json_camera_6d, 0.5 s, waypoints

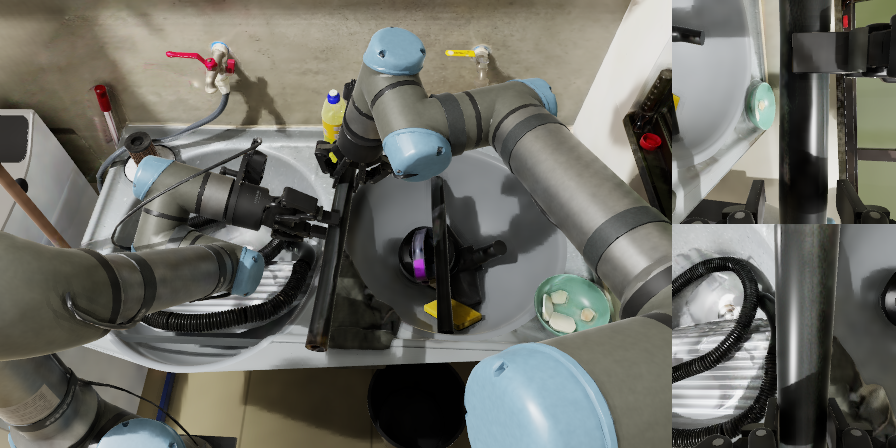R 17 -74 929, -18 47 87, 97 21 9, 31. L -10 5 887, 96 24 14, 24 -46 -86, 52. Camera 996, -5 -56 -83
{"right": {"position": [0.017, -0.074, 0.929], "rotation": [0.135, -0.860, 0.492, 0.974, 0.206, 0.094], "gripper": 0.031}, "left": {"position": [-0.010, 0.005, 0.887], "rotation": [0.142, -0.857, 0.496, 0.240, -0.457, -0.857], "gripper": 0.052}}

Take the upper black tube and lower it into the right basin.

{"right": {"position": [0.025, -0.087, 0.909], "rotation": [0.133, -0.861, 0.491, 0.974, 0.205, 0.096], "gripper": 0.001}, "left": {"position": [-0.033, -0.013, 0.866], "rotation": [0.141, -0.861, 0.489, 0.238, -0.450, -0.861], "gripper": 0.060}}
